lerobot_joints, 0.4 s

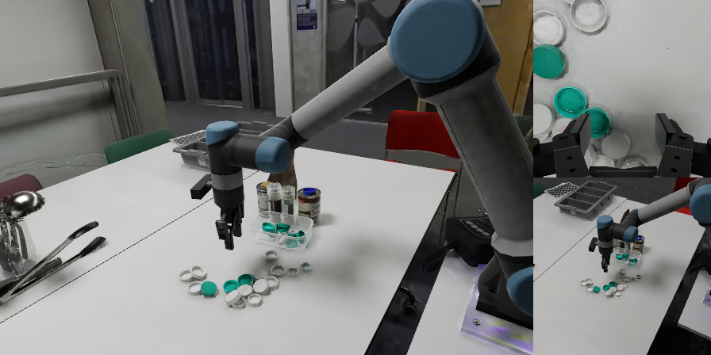R joints -173 -60 96 -126 -90 -13, 611 214 112, 1 0 -100, 35 -94 0, 51. Camera 69 754 617, 56 -72 -41, -80 -59 -6
{"j1.pos": -172.7, "j2.pos": -60.1, "j3.pos": 95.7, "j4.pos": -126.4, "j5.pos": -90.0, "j6.pos": -13.2, "grip.pos": 60}

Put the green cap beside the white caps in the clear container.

{"j1.pos": -166.8, "j2.pos": -56.6, "j3.pos": 96.0, "j4.pos": -129.5, "j5.pos": -90.0, "j6.pos": -1.8, "grip.pos": 60}
